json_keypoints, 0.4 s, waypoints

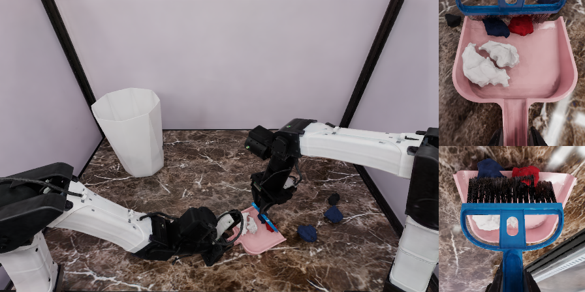R 213 -107 129, -15 24 -96, -86 -51 1, 17. L 158 -15 42, 34 -65 -68, -87 -49 3, 23. Camera -158 -3 676, 76 1 -65, 1 -100 -1
{"right": {"points": [230.9, -136.7, 244.0, 228.8, -97.8, 128.9, 196.6, -117.0, 129.2]}, "left": {"points": [117.3, 62.7, 123.4, 139.2, -25.7, 42.3, 177.0, -4.5, 41.1]}}

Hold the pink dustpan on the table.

{"right": {"points": [248.7, -156.0, 266.8, 239.8, -118.8, 152.5, 220.6, -129.9, 152.5]}, "left": {"points": [109.7, 80.9, 105.7, 150.5, -11.8, 40.6, 167.9, -2.0, 40.5]}}
